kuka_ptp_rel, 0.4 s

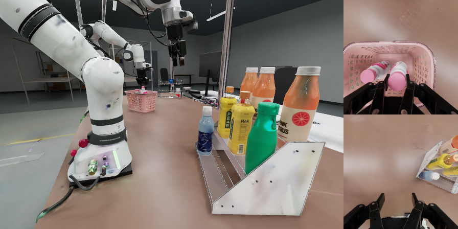R joints 9 -43 10 -143 3 109 15, 343 -403 395, 16 0 -99, 3 -100 0, 68. L joints -12 -20 -38 -149 -5 135 -77, 303 235 209, 11 9 -99, 56 -83 -1, 42. Camera 19 -1100 377, 37 88 -29, 92 -38 0

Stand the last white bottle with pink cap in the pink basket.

R: GRIP(67.8)
L: PTP_REL {A1 1.79, A2 3.88, A3 -2.04, A4 -1.51, A5 2.70, A6 4.91, A7 -2.61}
L: GRIP(2.2)
